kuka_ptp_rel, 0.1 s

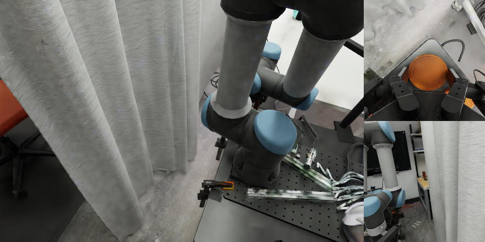R joints -283 -94 158 -153 -91 -61, 74 -260 19, -1 2 -100, -68 -74 -1, 64. Camera 96 429 734, 24 -58 -78, -92 -38 0

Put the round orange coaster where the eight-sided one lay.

PTP_REL {A1 0.00, A2 -2.93, A3 -0.84, A4 3.75, A5 0.00, A6 0.02}
GRIP(55.7)
